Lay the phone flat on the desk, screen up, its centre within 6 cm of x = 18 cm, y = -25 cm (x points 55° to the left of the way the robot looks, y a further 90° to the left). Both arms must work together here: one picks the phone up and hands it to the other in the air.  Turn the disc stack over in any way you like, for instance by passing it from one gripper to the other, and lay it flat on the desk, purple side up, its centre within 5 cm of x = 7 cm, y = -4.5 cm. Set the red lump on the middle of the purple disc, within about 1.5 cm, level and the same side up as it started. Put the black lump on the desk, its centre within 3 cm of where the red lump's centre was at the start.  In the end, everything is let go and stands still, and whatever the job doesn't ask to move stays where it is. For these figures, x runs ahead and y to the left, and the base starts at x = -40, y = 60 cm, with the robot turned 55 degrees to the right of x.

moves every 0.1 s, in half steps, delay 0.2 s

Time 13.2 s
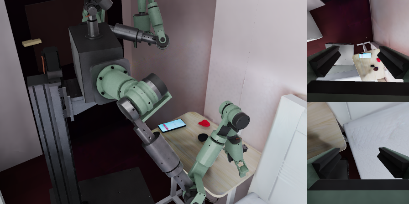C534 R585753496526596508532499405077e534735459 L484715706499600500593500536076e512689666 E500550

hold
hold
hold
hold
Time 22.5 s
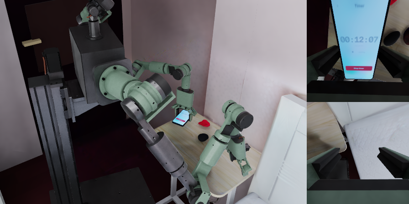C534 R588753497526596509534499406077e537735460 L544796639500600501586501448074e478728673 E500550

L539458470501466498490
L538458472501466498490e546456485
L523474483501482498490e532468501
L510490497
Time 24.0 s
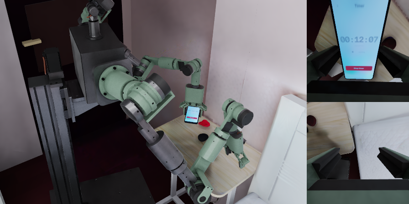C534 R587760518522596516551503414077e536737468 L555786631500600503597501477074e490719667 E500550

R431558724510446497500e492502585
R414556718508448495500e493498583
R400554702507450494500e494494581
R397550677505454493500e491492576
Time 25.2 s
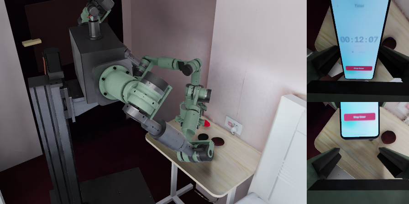C534 R549786607508592539597502477077e532736503 L554786631500600503597501478074e490719667 E500550

hold
R504504506498498499500
R507508511
R507504515
R505500517
R503498516
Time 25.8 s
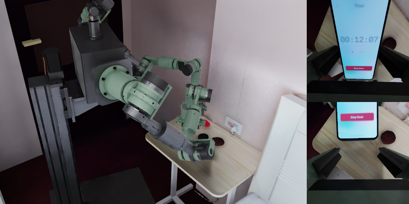C534 R550788608508592538597501477077e533735505 L554786631500600503597501477074e490719667 E500550

R503500514
R502500511
R502500511
R502500511e514490507
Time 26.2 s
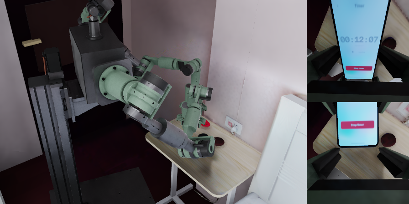C534 R551787611507592538597502477077e534734507 L554786631500600503597501477074e490719667 E500550

R502500511e515490506
R503498510
R502498507
R502500507
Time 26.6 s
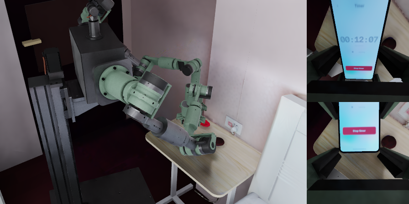C534 R551787614507592538598501478077e535733509 L554786631500600503597501478074e490719667 E500550

R502500505
R500500504
R500500504
R502500505e512492502
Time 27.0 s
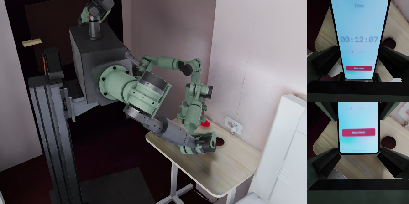C534 R551787615507592538598501478077e536732510 L555786631500600503597501478074e490719667 E500550

R502498505e514492503
R502498507
R500500504
R500500504
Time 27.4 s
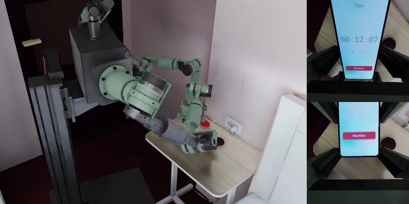C534 R551787616508592538598501478077e537731511 L555786631500600503597501478074e490719667 E500550

R500500504
R502500505
R502500505
R500500504
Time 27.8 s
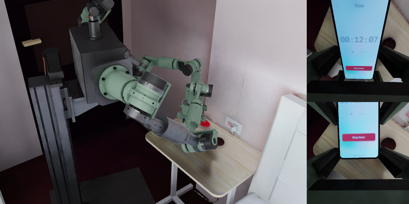C534 R552787617507592538598501478077e537731511 L555786631500600503597501478074e490719667 E500550

R500500504e513492500
R501500503500500500483e513492500
R502498501500498500483
R500500500500500500487
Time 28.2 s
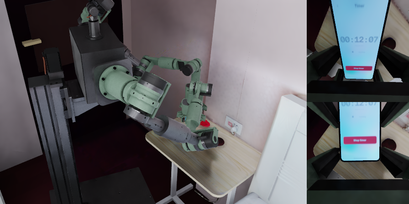C534 R552787618507592538598501478075e538730512 L555786631500600503597501477074e490719667 E500550

R500500500500500500487
R500500500500500500487
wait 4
L501500498500500500514
hold
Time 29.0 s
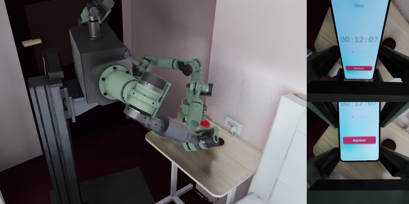C534 R552787618507592538598501479074e539729512 L555786631500600503598501478074e490719667 E500550

hold
hold
hold
L502498507
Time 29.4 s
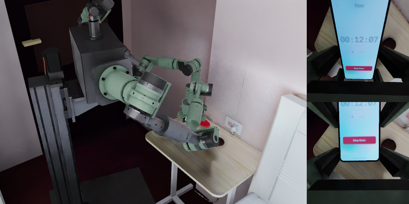C534 R552787618507592538598501478074e539729512 L555786631500600503597501478075e490718668 E500550

L503496516
L504492523
L506490525e512484536
L507486528e515480540
L510484531
L506472524
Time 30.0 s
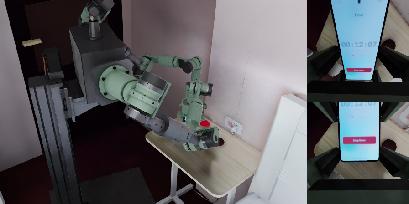C534 R551787619507592539598501479074e539729512 L555784635499600502597501477075e491717672 E500550

L504458518
L492444516487500495500e497496554
L477436515476502491500e477512579
L470442519472504490500
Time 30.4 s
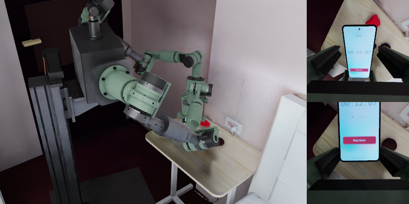C534 R551788617507592538598501478074e539730512 L556777640501600501597500477075e492715678 E500550

L467448515470504489500
L465452515469502491500
L465452513467502490500
L467450514468504488500
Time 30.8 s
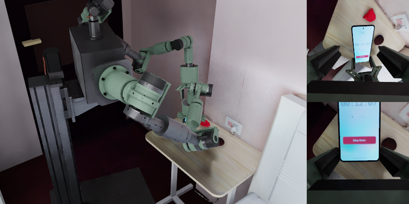C534 R552788617507592538598501478074e538730512 L551764642508598480596487475075e485719692 E500550

L465450513470504489500
L480472508482500496500
L494494504
hold
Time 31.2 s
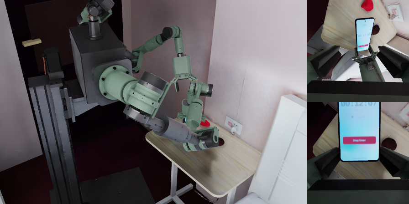C534 R551788617507592538598501478074e539730512 L544754645515590459594474476075e475724701 E500550

hold
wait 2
R536518483499510502490e501506485
R622568436500538504490e502520449
R712624361500566504490e501532406
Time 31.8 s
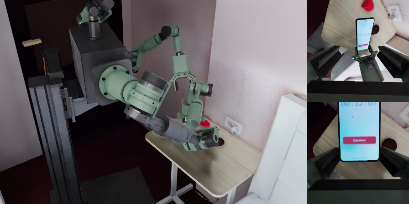C534 R553788618507592538597502478074e539730510 L543754646515590458594474477075e473725702 E500550

R744658286495576502490e497534383
R642598355494546500490e496518430
R606580360494536498490e495514440
R593570370497532497490e494512447
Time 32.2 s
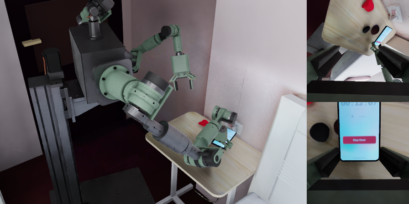C534 R592812588521593530579502439074e539735495 L543754646515590458594474477075e473725702 E500550

R552544410494520498490e498506465
R506508485
hold
hold
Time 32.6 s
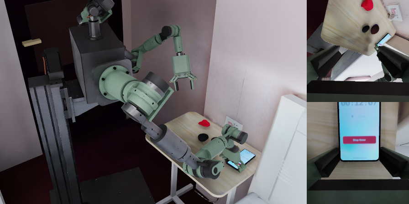C534 R605823567527593523567499426074e538737485 L544753645515590458594474477075e474725702 E500550

hold
R500502500
R500504500
R500504500
R500506500
R502506501
